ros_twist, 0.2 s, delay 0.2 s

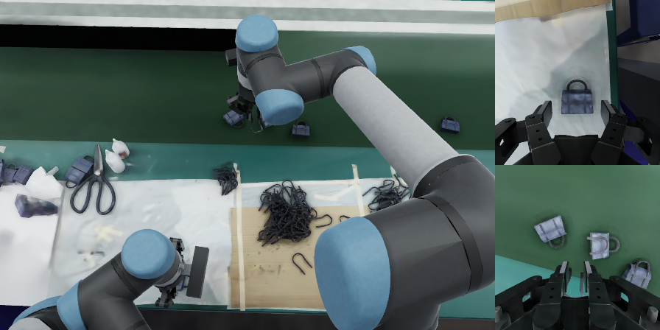R 630 61 87, 0 0 -100, 29 -96 0, 18. L 241 225 42, 0 0 -100, -99 12 0, 60. Camera 121 65 988, 38 1 -93, 3 -100 0

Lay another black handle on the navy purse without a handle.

right_twist: {linear: {x: 0.038, y: 0.055, z: -0.036}, angular: {x: 0.00, y: 0.00, z: 0.34}}
right_gripper: {position: 0.000}
left_twist: {linear: {x: 0.000, y: 0.000, z: 0.000}, angular: {x: 0.00, y: 0.00, z: 0.00}}
left_gripper: {position: 0.060}
